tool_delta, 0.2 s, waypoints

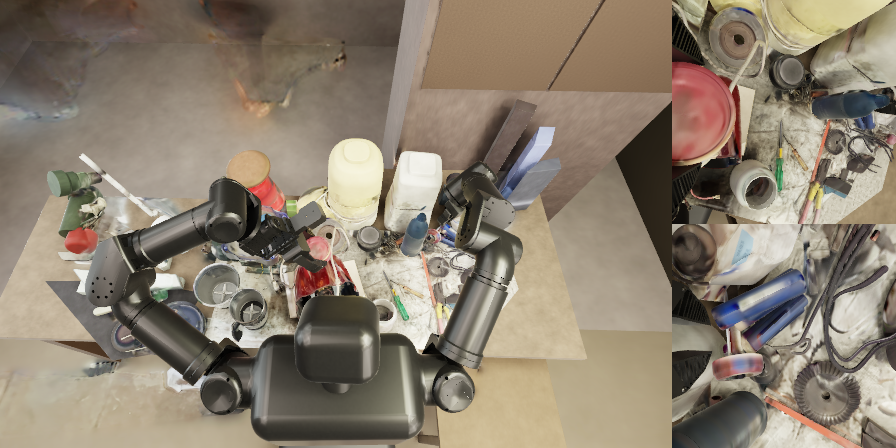R 376 1114 635, -17 98 6, -83 -11 -54, 21. L -50 901 417, 48 85 21, 40 1 -92, 77. Camera 1229, 0 87 49, 100 0 0

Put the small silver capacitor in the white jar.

R496500504497501491499 L500500500500500500483
